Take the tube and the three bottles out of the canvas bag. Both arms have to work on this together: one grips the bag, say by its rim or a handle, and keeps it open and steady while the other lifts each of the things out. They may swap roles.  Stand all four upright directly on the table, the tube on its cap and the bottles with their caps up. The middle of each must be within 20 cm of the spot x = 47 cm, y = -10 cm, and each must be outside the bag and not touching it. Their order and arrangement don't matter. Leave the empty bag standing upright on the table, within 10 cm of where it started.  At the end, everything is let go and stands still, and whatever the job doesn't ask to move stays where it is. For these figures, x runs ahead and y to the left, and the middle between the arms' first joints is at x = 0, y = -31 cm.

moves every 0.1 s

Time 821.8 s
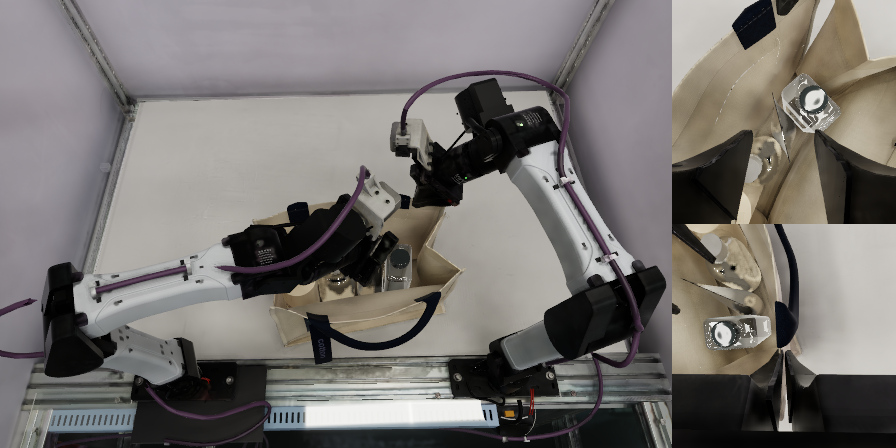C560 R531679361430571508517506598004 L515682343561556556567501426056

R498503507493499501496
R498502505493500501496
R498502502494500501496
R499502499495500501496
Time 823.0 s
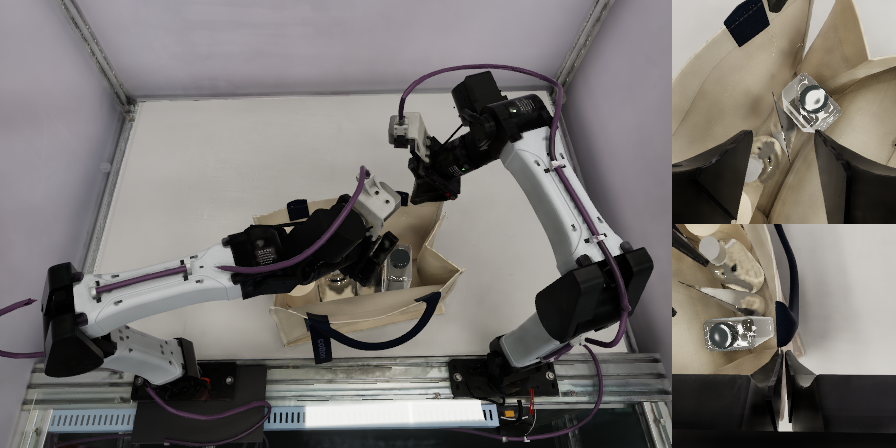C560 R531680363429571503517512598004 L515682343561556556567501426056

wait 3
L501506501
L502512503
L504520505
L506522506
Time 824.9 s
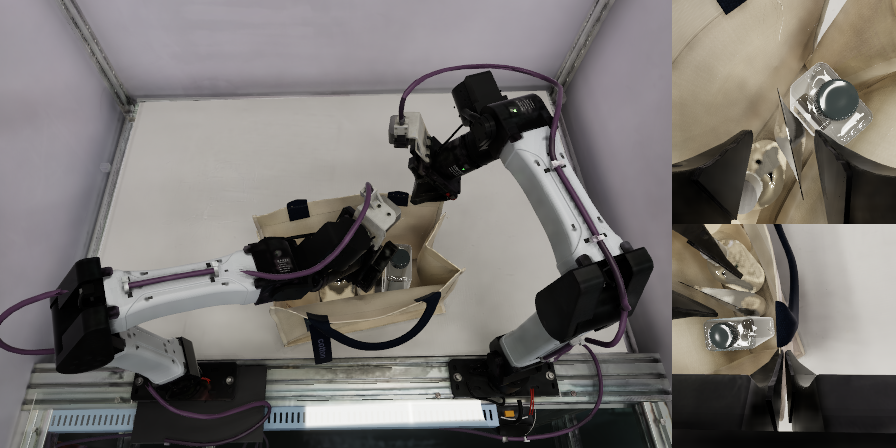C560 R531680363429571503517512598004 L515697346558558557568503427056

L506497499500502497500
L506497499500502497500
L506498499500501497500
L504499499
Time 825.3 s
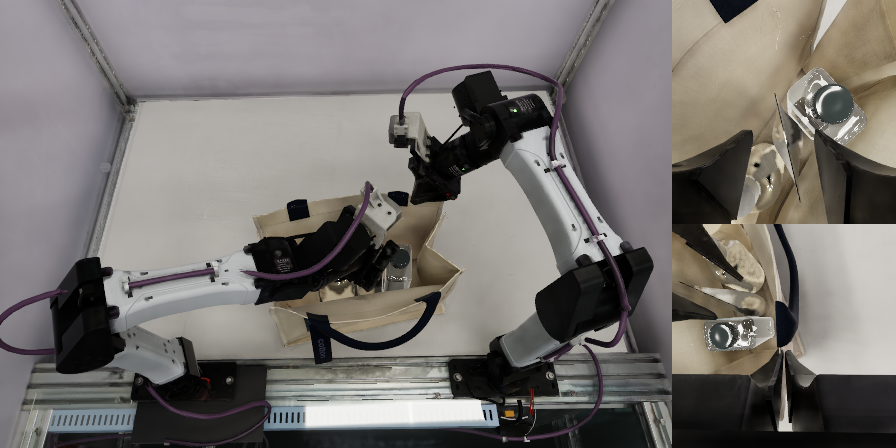C560 R531680363429571503517512598004 L517696346560556557568502427056

L502501499
L501501498
hold
hold
hold
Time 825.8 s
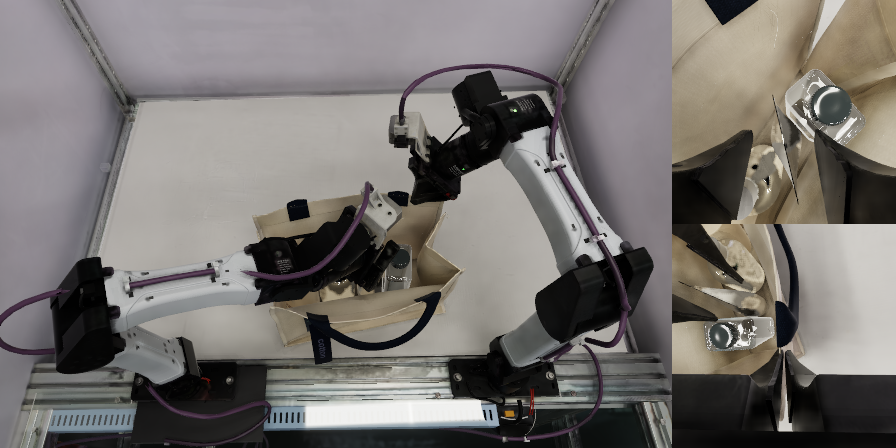C560 R531680363429571503517512598004 L517696346560556557568501426056

L500500499499500500460
L500500499500500500460
L500500500500500500460
L500500500500500500483
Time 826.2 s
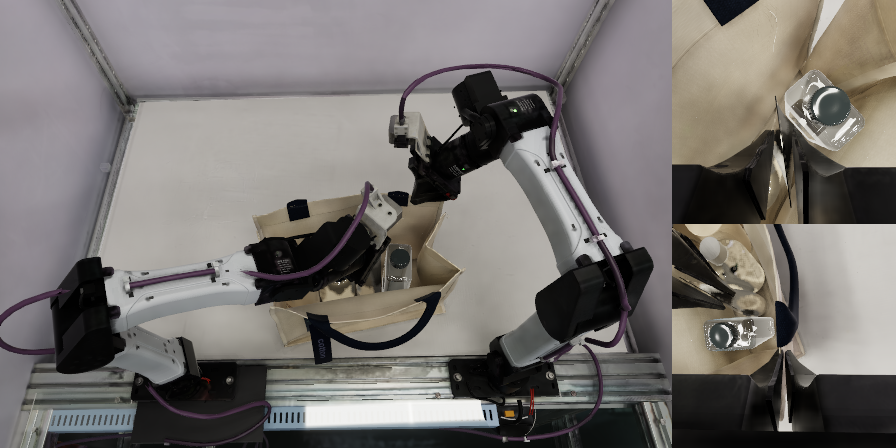C560 R531680363429571503517512598004 L517696346561556557568501426016

L499501500500500500485
L499501500500500500486
L499501500500500500486
L499496500
L500491500
L501480500
L501469500
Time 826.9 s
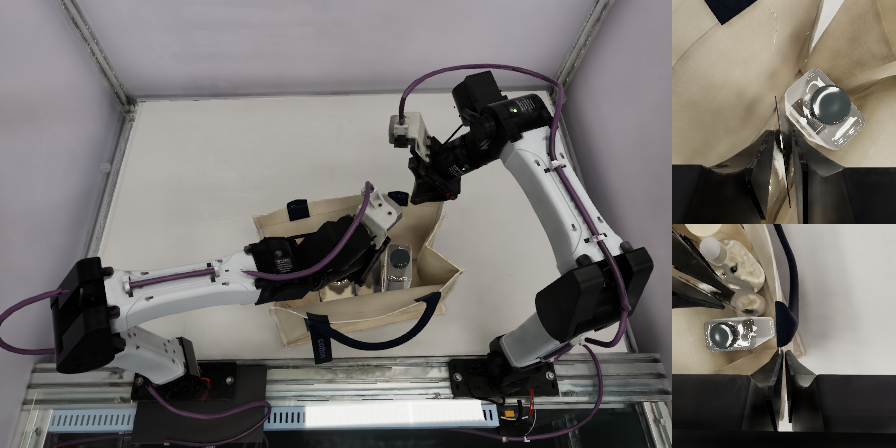C560 R531680363429571503517512598004 L517696346560557556568502426015

L502453500
L504438501
L503427502501499497490
L502424502501499497490
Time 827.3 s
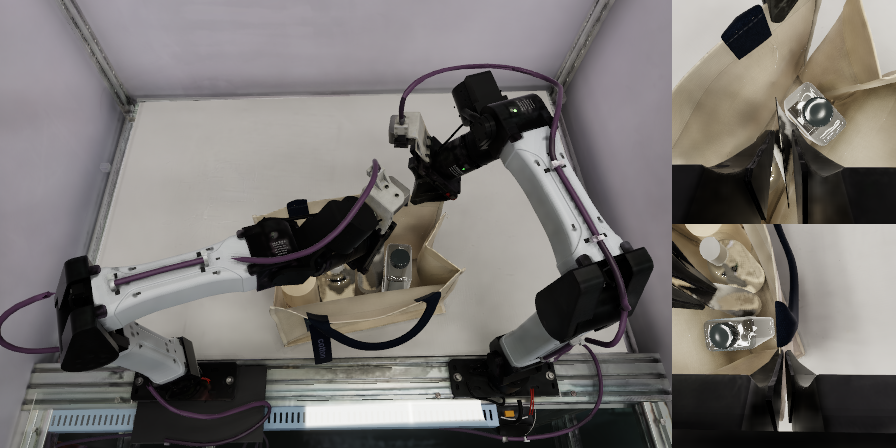C560 R531680363429571503517512598004 L518682346560558556567502426015

L500426502
L499429500
L496430499
L492429498502500497490
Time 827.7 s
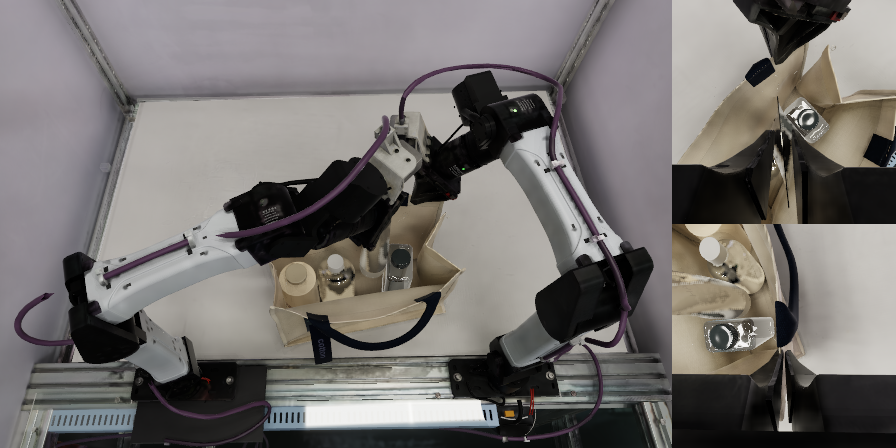C560 R531680363429571503517512598004 L519663347559558556567502426015

L481429497502500496490
L471430495503500496490
L461434494503500496490
L454440494504499497490
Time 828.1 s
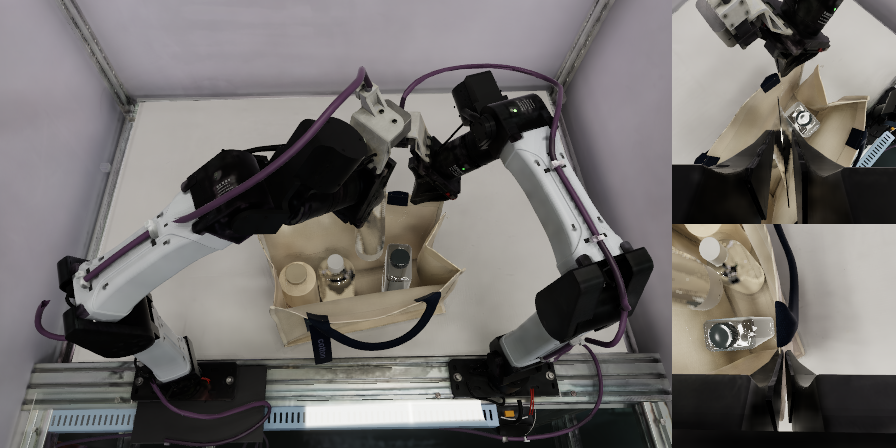C560 R531680363429571503517512598004 L514642345562554557568500426015

L455451494504500498490
L459458494503500499490
L467467496
L474472497503500499490
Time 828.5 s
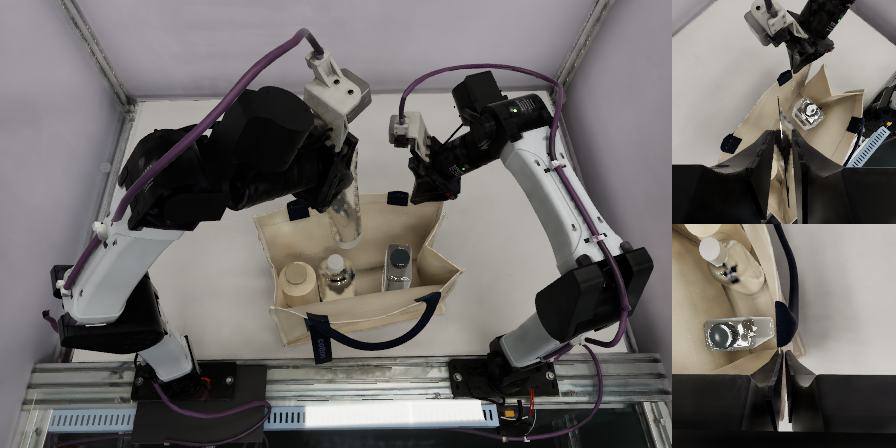C560 R531680363429571503517512598004 L504630343563551558568500427015

L482483498
L486491498
L491491499
L494488500503501497490
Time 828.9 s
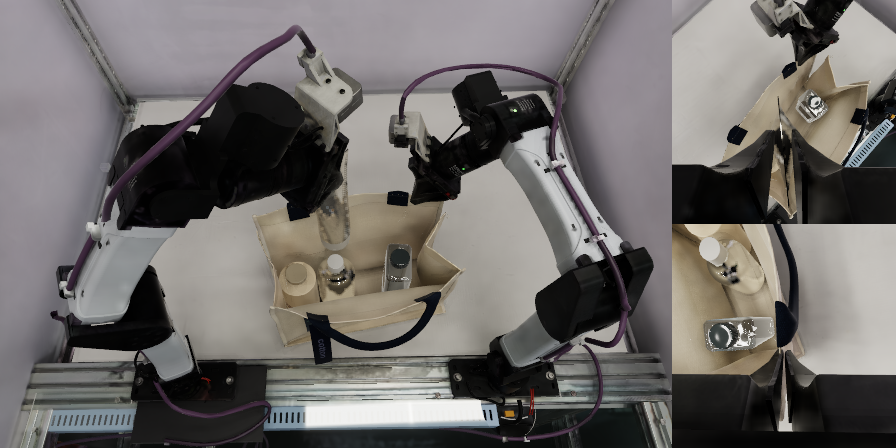C560 R531680363429571503517512598004 L501630342561554558568501427015

L495486501503501496490
L496486501503500496490
L496486501503500496490
L498489501503500497490
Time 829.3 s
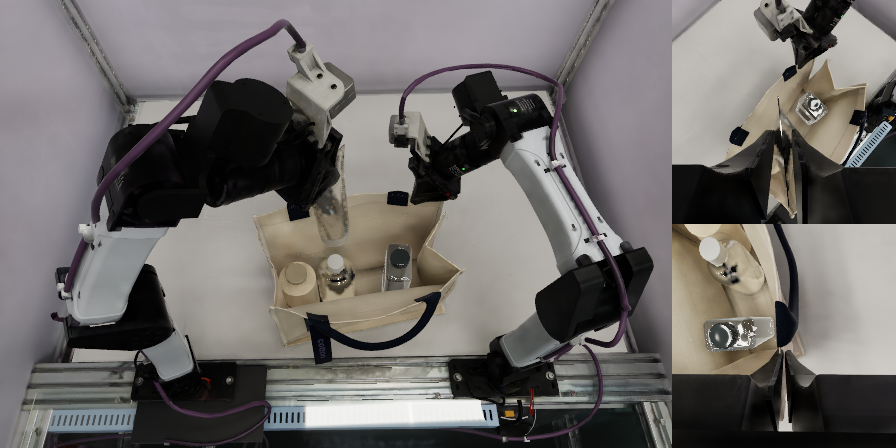C560 R531680363429571503517512598004 L500627342563552558567501426015

L500496501
hold
hold
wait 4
L493500509500498500490
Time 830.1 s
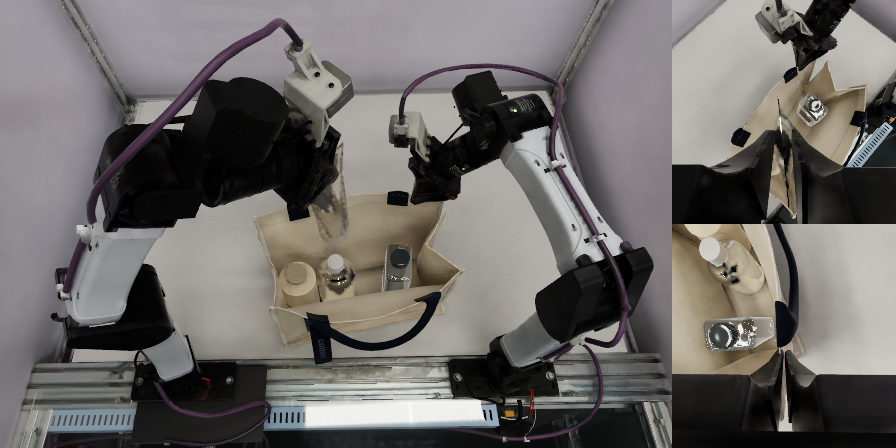C560 R531680363429571503517512598004 L500626343563551559567502426015

L486500516
L475499525500496499490
L468496527500497498490
L467490522501499496490
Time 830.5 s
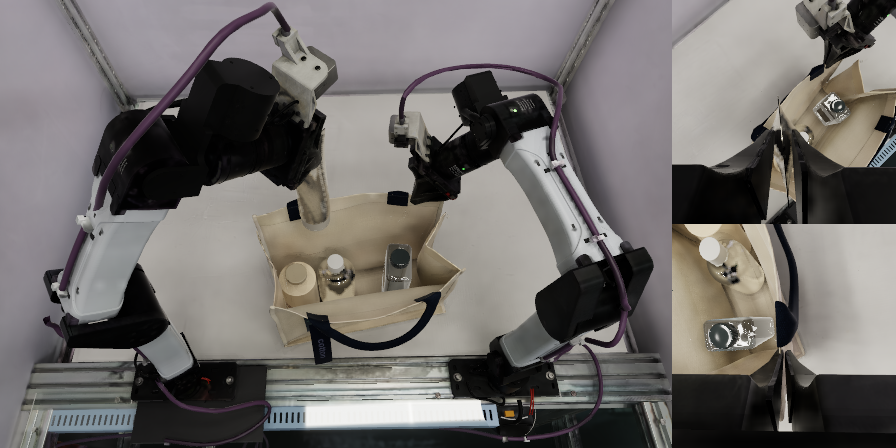C560 R531680363429571503517512598004 L492630353556554563574503433015

L468486520501500495490
L471488520501502496490
L472492521500502497490
L482493511501504497490
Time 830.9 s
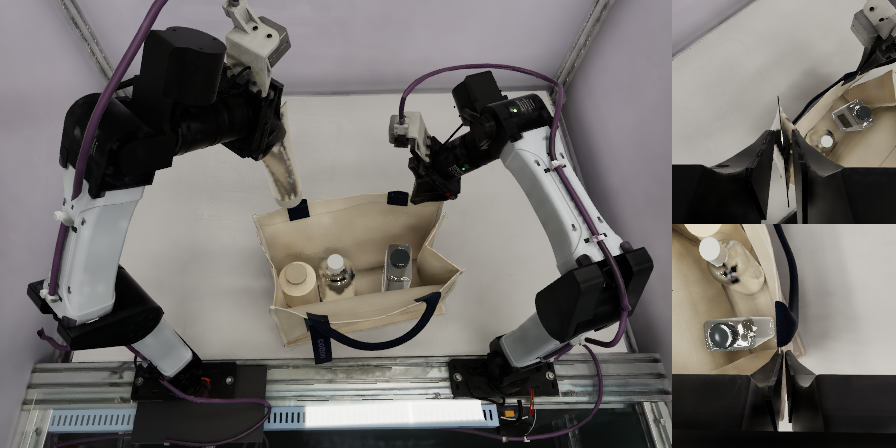C560 R531680363429571503517512598004 L479628363551553568579502439015

L484494510501504497490
L483495512500505497490
L477495518500503497490
L482494514501502497490
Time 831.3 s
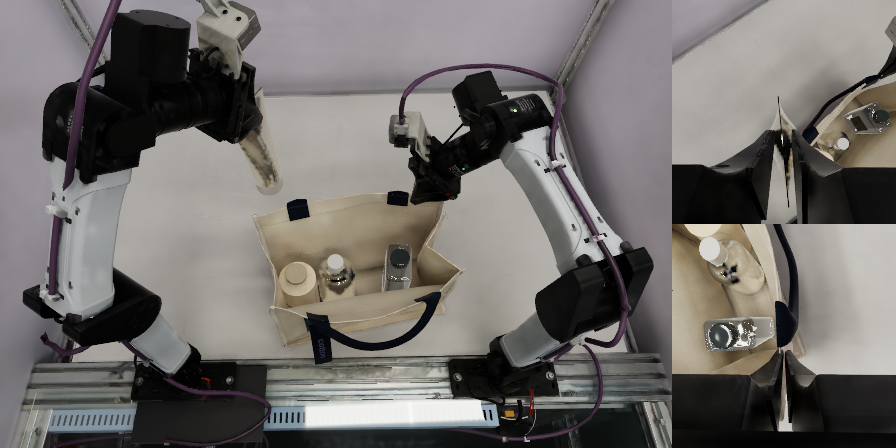C560 R531680363429571503517512598004 L472628368550553569580501441015

L487498515501504498490
L490503516500505498490
L485507524499504497490
L481514532499501498490
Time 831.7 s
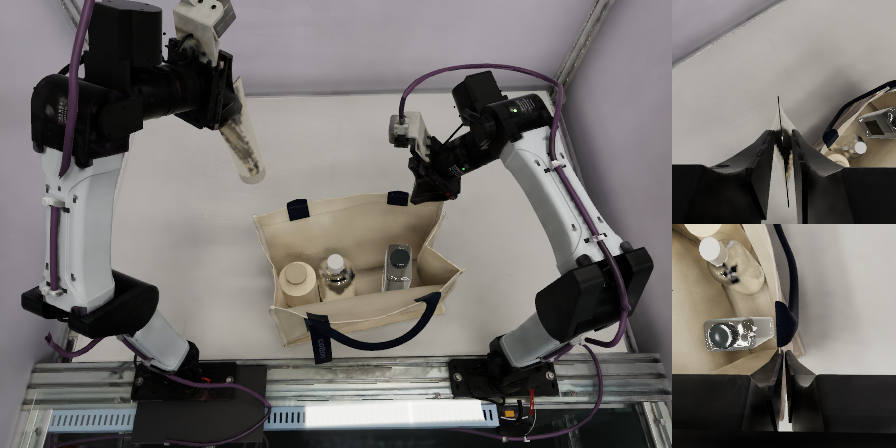C560 R531680363429571503517512598004 L462630376546554571583501445015

L485516532500502498490
L489516531501503497490
L489513529503502497490
L489509528505502496490
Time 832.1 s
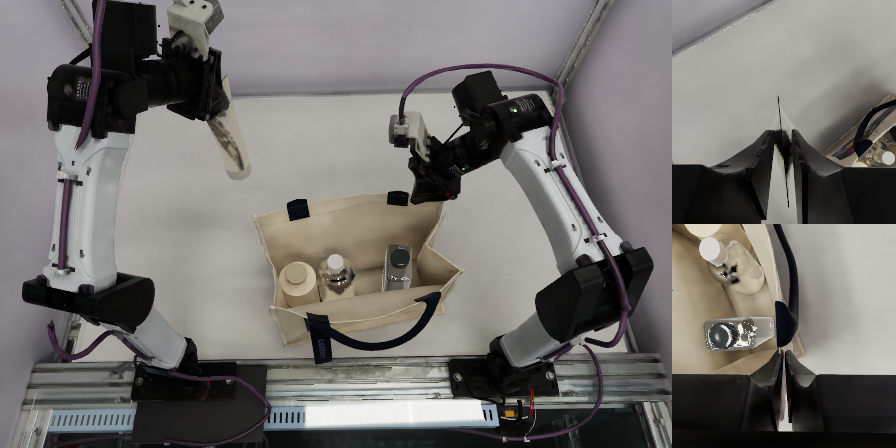C560 R531680363429571503517512598004 L455639387542558570586500449015

L489508527506502496490
L496499516506503496490
L495498516506503496490
L494500518506503496490
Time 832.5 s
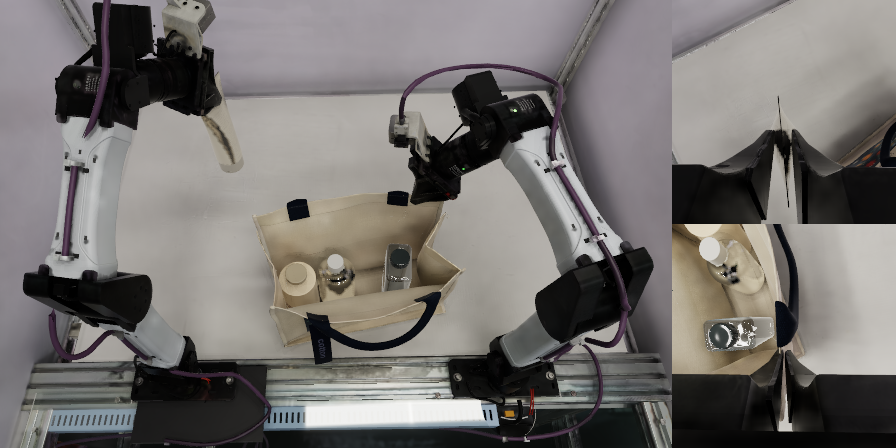C560 R531680363429571503517512598004 L449645396539557572588501452015

L490510525504501496490
L492509518502501497490
L493509521502501497490
L494511525503502497490
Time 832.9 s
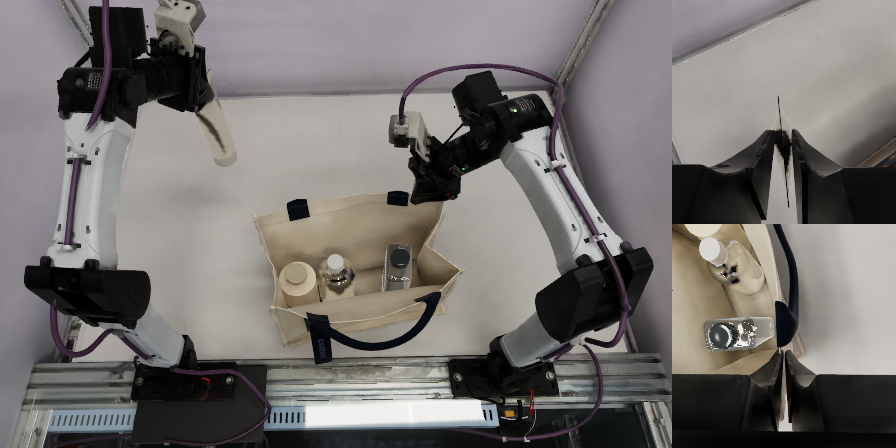C560 R531680363429571503517512598004 L444650402536556574590501456015

L490518531502501497490
L492517524500501497490
L493517525500501497490
L494515526501502497490
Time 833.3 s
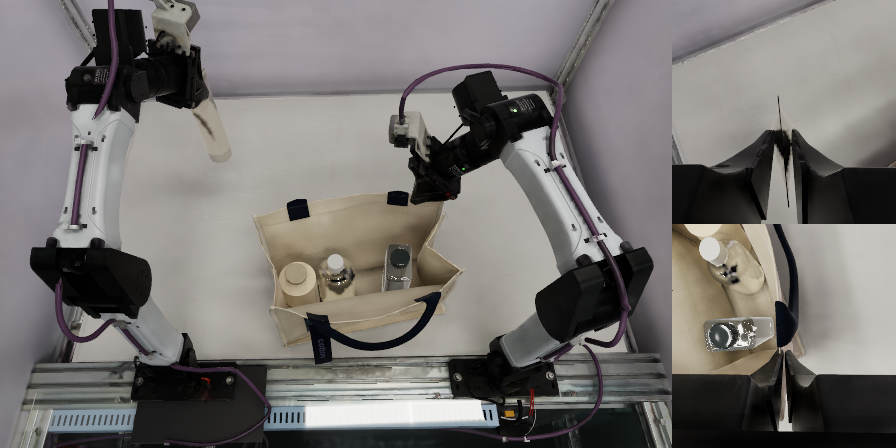C560 R531680363429571503517512598004 L439657410533557575591501459015

L490517530502501497490
L486522534501500497490
L485526534500499497490
L487524534501499497490
